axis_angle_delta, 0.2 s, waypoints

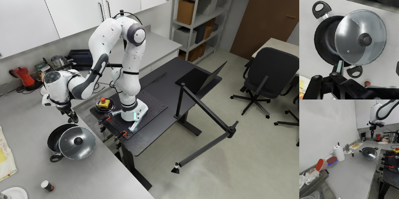R 384 -84 371, 4 -15 -99, -22 96 -16, 84. Camera 498 707 1187, -50 -48 -72, -70 72 0

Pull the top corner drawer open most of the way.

position: -1.5 -12.7 -4.7; rotation: -0.49 0.09 0.86 18.3
